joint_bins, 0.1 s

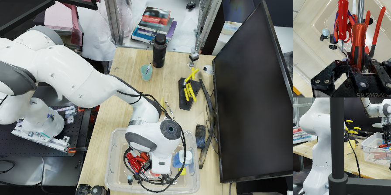R joints -8 25 -11 -111 -5 131 30, 553 -224 105, -15 -13 -98, 72 66 -20, 31. Camera 530 -382 977, -1 50 -86, 100 1 0

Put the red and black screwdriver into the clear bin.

128 130 128 126 128 132 128 0
